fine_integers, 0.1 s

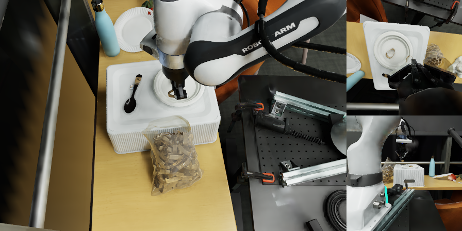R 583 -42 232, -3 3 -100, -25 97 3, 3. Camera 568 359 879, 3 -45 -89, -100 -6 -1
58282,-4205,23176,3984,-30859,-456,333

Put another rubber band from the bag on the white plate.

57556,-7197,21826,5153,-30572,-856,0
